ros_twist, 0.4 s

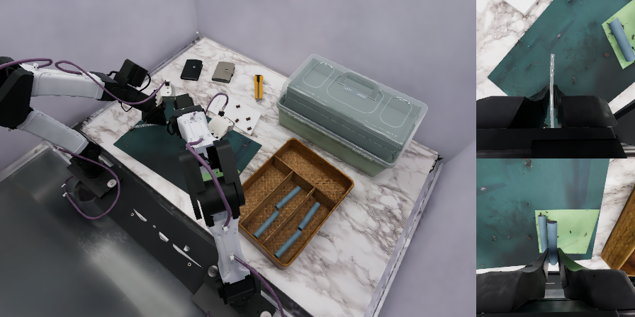R 239 29 65, 33 0 -94, -7 -100 -3, 17. L 277 251 58, 51 -43 -74, -64 -77 1, 6. Camera -58 -349 831, 41 32 -85, 62 -79 0

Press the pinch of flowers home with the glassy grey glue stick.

right_twist: {linear: {x: -0.001, y: 0.000, z: -0.001}, angular: {x: 0.00, y: 0.00, z: 0.01}}
right_gripper: {position: 0.009}
left_twist: {linear: {x: -0.001, y: 0.000, z: -0.001}, angular: {x: -0.01, y: 0.00, z: 0.01}}
left_gripper: {position: 0.000}
